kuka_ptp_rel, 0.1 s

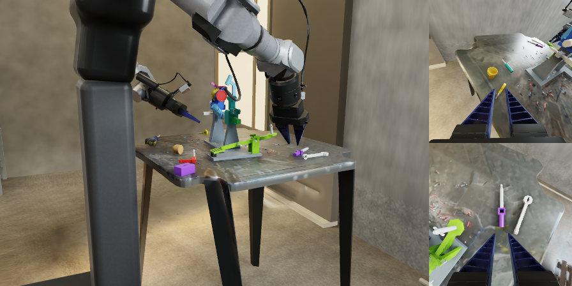R joints -50 -39 52 -69 -58 47 -90, 501 -157 56, 40 29 -87, 57 -82 -1, 28. L joints -16 62 -61 -56 21 -47 41, 365 345 58, 70 -57 -43, -51 -82 25, 26. Camera -218 -1180 325, 39 90 -22, 92 -40 0

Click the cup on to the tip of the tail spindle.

R: PTP_REL {A1 0.02, A2 -0.06, A3 -0.01, A4 -0.07, A5 -0.01, A6 0.01, A7 0.01}
R: GRIP(28.9)
L: PTP_REL {A1 -0.52, A2 -0.13, A3 0.32, A4 -0.18, A5 -0.61, A6 2.04, A7 1.96}
L: GRIP(26.3)
